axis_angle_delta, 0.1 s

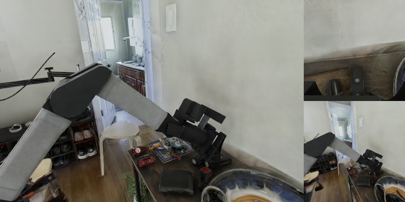R 599 -26 53, 83 -9 -55, -11 -99 0, 50. Camera 218 -370 438, 40 86 -33, 90 -44 -6

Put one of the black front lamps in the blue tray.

position: 1.0 -0.4 -1.6; rotation: -0.07 0.99 -0.09 0.7; gripper: 5.0
